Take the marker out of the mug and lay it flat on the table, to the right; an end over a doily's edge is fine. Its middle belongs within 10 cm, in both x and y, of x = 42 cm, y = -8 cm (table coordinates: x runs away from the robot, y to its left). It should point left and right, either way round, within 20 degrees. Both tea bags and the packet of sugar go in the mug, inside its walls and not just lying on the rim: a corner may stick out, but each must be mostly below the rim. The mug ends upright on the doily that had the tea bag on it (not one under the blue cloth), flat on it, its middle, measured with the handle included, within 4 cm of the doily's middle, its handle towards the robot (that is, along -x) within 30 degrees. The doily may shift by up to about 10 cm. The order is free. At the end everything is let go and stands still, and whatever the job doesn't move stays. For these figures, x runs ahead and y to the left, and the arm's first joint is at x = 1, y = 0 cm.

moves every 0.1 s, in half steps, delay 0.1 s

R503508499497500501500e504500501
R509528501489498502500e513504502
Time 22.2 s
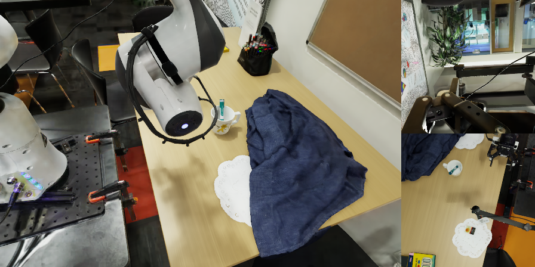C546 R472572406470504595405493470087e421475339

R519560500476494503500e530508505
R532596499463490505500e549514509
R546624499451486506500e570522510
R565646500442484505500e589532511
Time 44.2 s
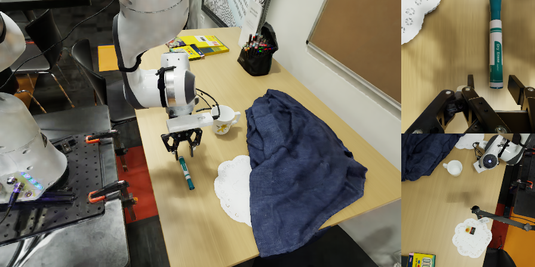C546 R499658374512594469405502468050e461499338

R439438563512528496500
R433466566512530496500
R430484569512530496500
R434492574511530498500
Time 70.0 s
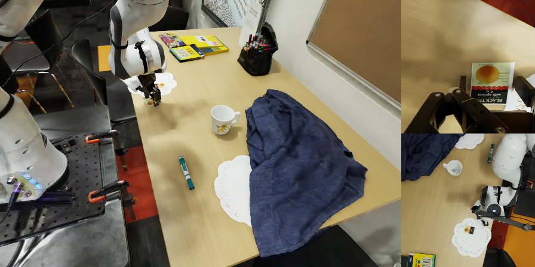C546 R458665454507600507431500573068e461514377

R499490497500500500460
R499486497500500500460
R499486494500502500460
R498482492499502502460
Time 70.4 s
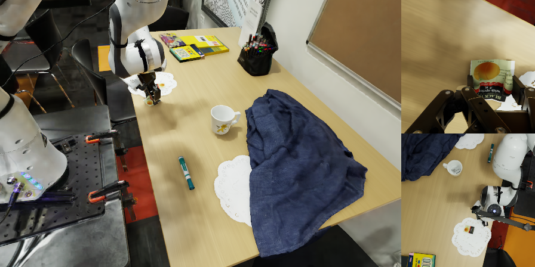C546 R458663455509599507431501572037e460512377

R494478494499502502462
R492472494501502503472
R493464496499502502481
R520468477498496503490
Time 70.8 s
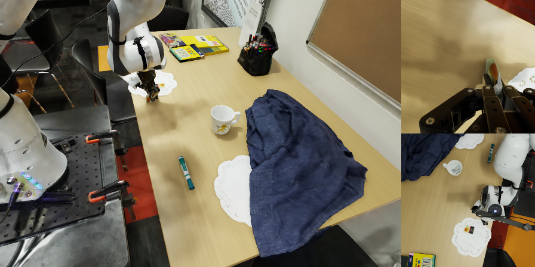C546 R458661455509599507432501573009e460511375

R547474462498492503491
R569480447497488505491
R579484439497486505491
R577486441497484508491
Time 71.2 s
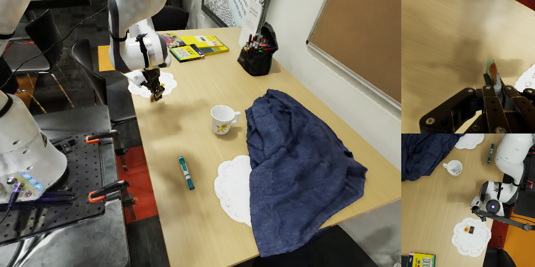C546 R467658449509599506429502571009e461508369

R572488445498484506491
R546490463498488506491
R546486466498488506491
R550480468498486506491
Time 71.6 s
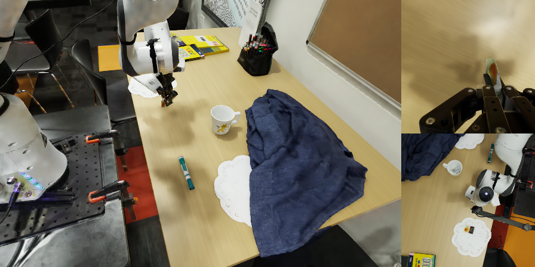C546 R477657442507600505426502567009e463507362

R565476464498484506491
R578468463499484504491
R585464462499484504491
R586460468499484504491
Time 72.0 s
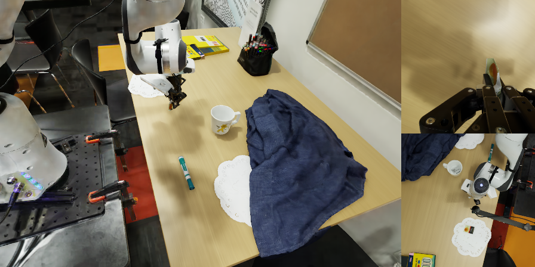C546 R488653435505600504422502562009e465506355

R562470483499486504491
R562468486501486503491
R565466485499486504491
R575460480499486504491
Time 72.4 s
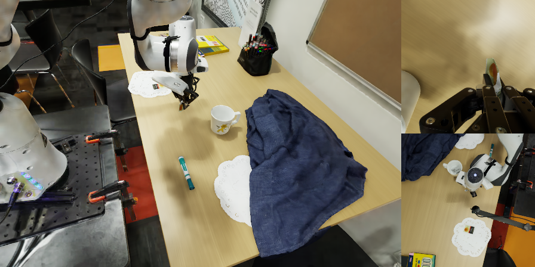C546 R496650430504600503419502558009e465505349

R562468486501488503491
R566466484502488504491
R570466481501486506491
R579460478501486506491
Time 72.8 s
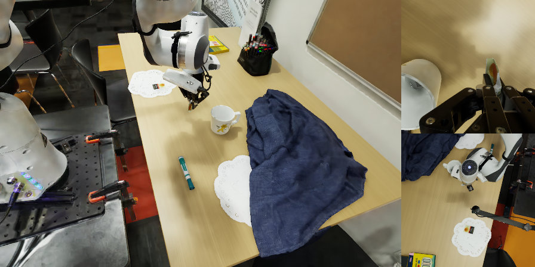C546 R507645426504600501415503553009e465505344

R567468486502488504491
R568470485502488504491
R570470484501488506491
R576466483503486507491
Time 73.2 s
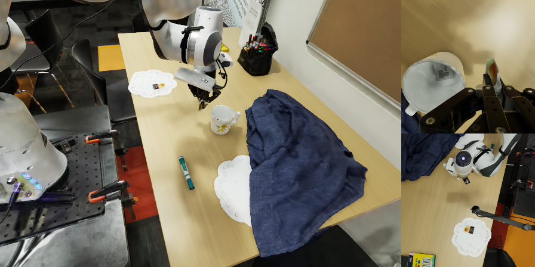C546 R515640422504600500413503549009e465504341

R564472490503488507491
R559478494506490506491
R550484497504492508491
R546488499504492508491
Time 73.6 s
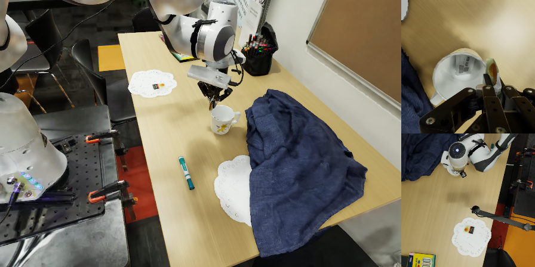C546 R525635417504600497411504545009e465504339

R542490501506492509491
R538494504507492507491
R533498505507494507491
R527500506507496507491
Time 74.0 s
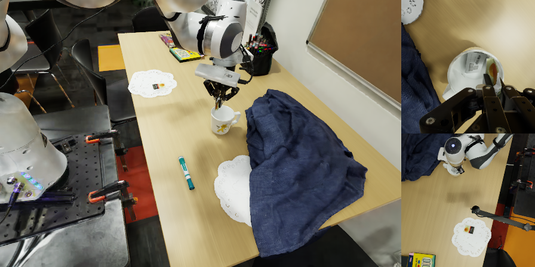C546 R530632415503600496409505542009e466505338

R526500508507496507491
R526498508507496507491
R527498506507494507491
R522500507507496507491
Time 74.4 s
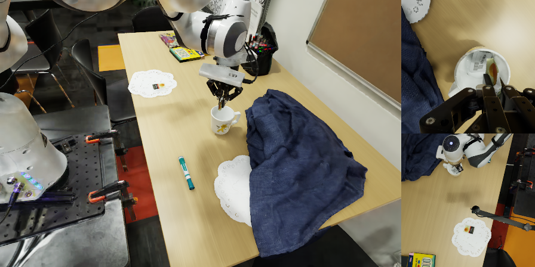C546 R532631415503600496409504541009e466505338

R518504509509496508491
R512506510509498508491
R511506512508498506491
R509506511508498506491
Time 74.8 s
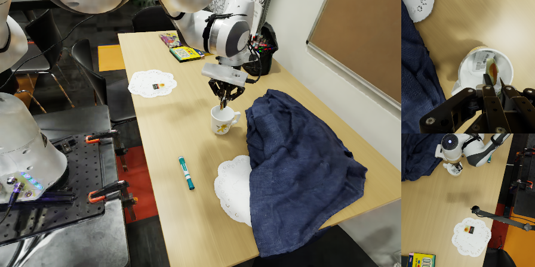C546 R533631414503600496409504540009e466506337

R509506511508498506491
R509506511508498506491
R507506507505500503491
R504504505
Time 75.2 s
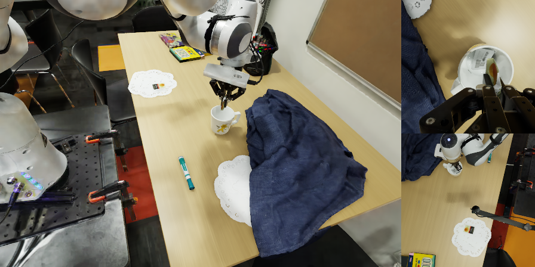C546 R534632415501600499408501540009e467507336

hold
hold
hold
R499496497
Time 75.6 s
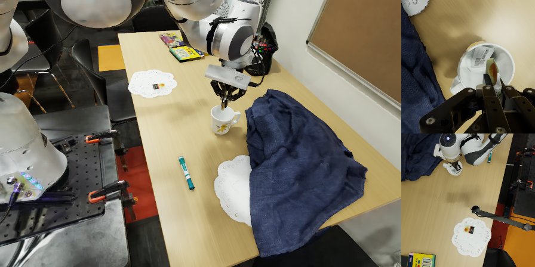C546 R534632416500600500408500540009e468509336

R501498496
R501498496
R501498496
R501498496
R501498496
R501498496
R504536498e513518506
R504610498e537560517
R501650498e548584525
R502634508e544580520
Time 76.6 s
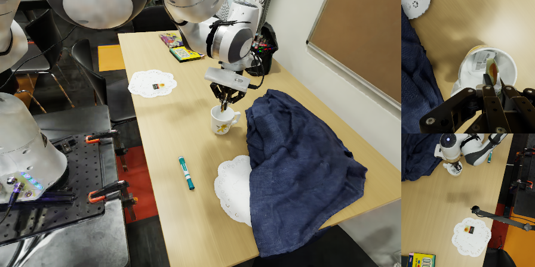C546 R534637414500600498408501539009e469510337

R502594518
R508550520506502499491
R513522516505502496491
R514512514503502495491
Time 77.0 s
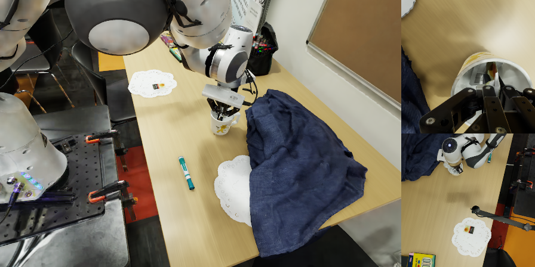C546 R533650414498600498408499539009e474518338

R508510513
R502512508
R498512506
R499508502
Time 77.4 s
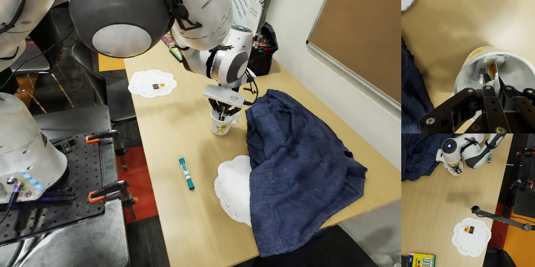C546 R534650416500600499408500540009e474519339

hold
hold
hold
hold
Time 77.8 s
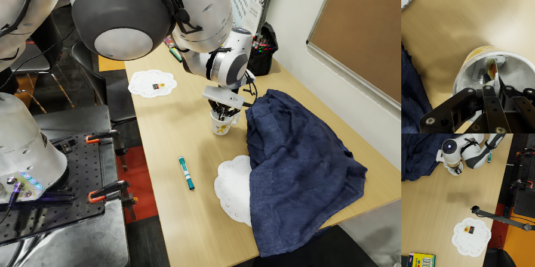C546 R534651416500600500408500540009e475520339

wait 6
R498498499500500500540
R498498499500500500540
R498498499500500500540
R498498499500500500535
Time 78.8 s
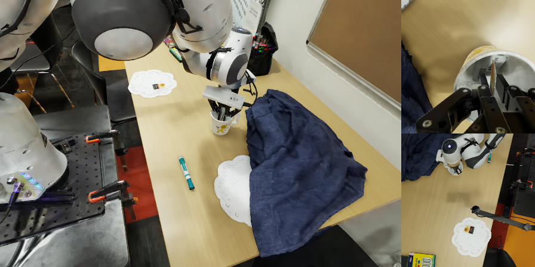C546 R534651416500600500408500540023e475520339

R498498499500500500526
R498498499500500500517
R498498499500500500508
hold
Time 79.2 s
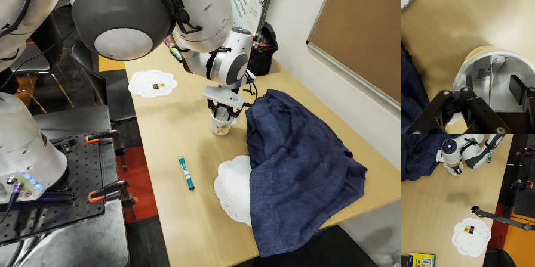C546 R534651416500600500408500540054e475520339

hold
hold
hold
hold
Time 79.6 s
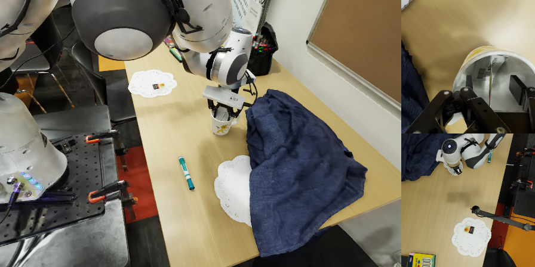C546 R534651416500600500408500540054e475520339

hold
hold
hold
hold
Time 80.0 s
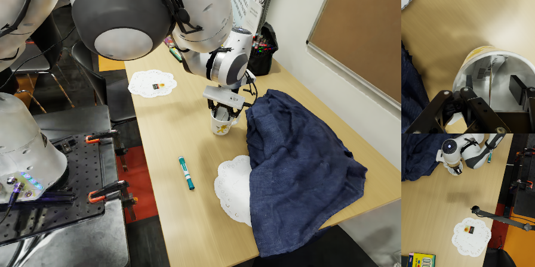C546 R534651416500600500408500540054e475520339

hold
hold
hold
hold
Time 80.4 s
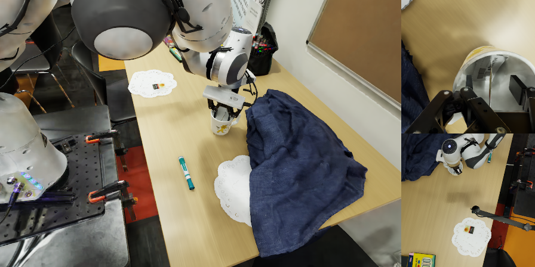C546 R534651416500600500408500540054e474519339

hold
hold
hold
hold
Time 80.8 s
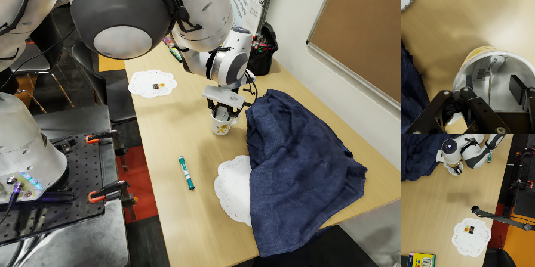C546 R534651416500600500408500540054e474519339

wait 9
R500460500
R500422500
R486398510503490499500
R473390516504480501500
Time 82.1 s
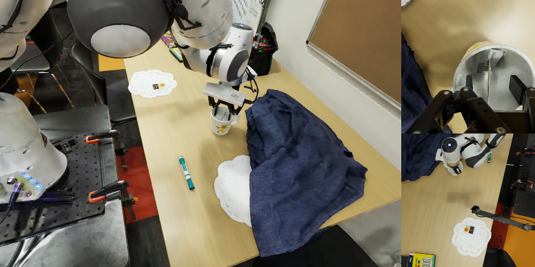C546 R535646418501600502409500540054e473517338

R450422529503474502500
R435456541502474504500
R427486552502476504500
R427504560503476502500
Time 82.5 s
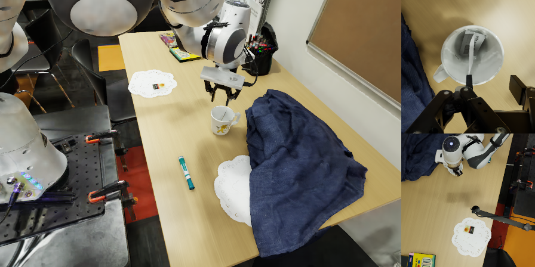C546 R529635424501600506405499532054e470511336

R433512566506476502500
R440514568506474499500
R448524568507474497500
R453532572508474496500
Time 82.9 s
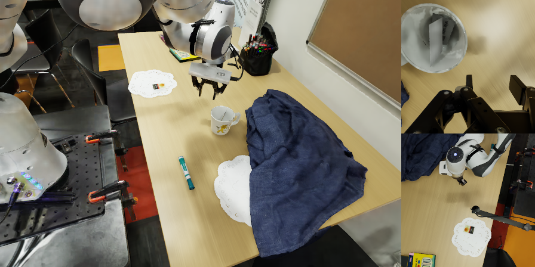C546 R516636434499600509402497522054e470510339

R455542571509474497500
R455552571510476499500
R458560571510478499500
R460564572510478499500
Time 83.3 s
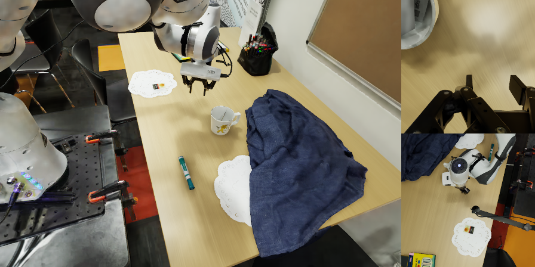C546 R506641444498599513401496511054e471513344

R476550554507482497500
R478550555507482497500
R479550561508482496500
R474556572509480497500
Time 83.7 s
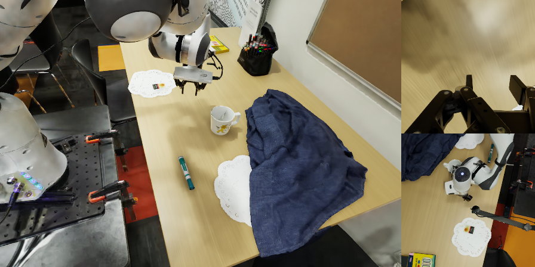C546 R499647451496599516400496502054e473518348

R485548559507484497500
R480548563507484497500
R476546566508482496500
R468546570508480496500
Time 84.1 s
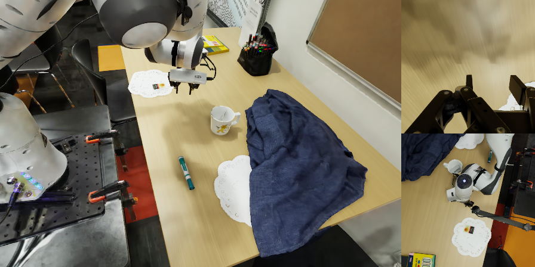C546 R493651457495598519400496496054e474521352

R456542574509480497500
R449534577509478497500
R446530575509478497500
R445524572508478496500
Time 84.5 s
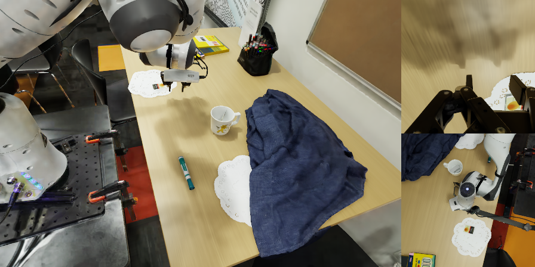C546 R482654467492597523401496485054e475526358

R442520570508478496500
R446516567508480496500
R464514555508486496500
R471514551508488496500
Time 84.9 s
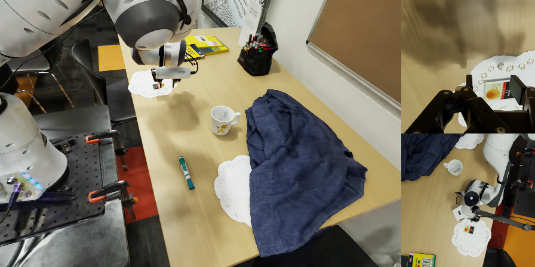C546 R472655474491596525403497476054e474527362

R479514546507490497500
R481514543505490496500
R484514539505492496500
R486514539505492496500
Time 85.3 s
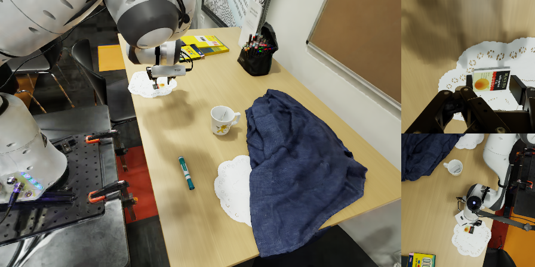C546 R466655478490596527404498471054e473528365

R491514535504494498500
R495514533504494498500
R497514534504496498500
R495512533504494498500
